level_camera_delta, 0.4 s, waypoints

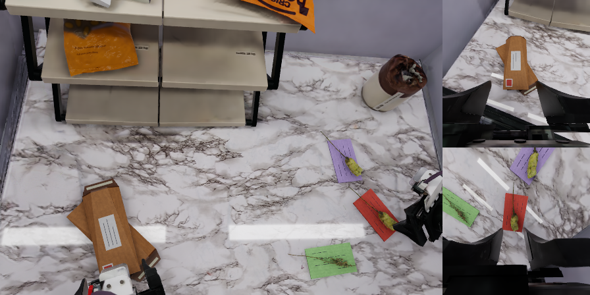R 550 780 150, -41 82 40, 69 -1 73, 49. L -92 754 21, -30 39 87, 94 -1 33, 104. Camera 858, 14 92 35, 99 -15 0

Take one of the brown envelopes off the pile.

R497500499499499502499 L501501501500501499500
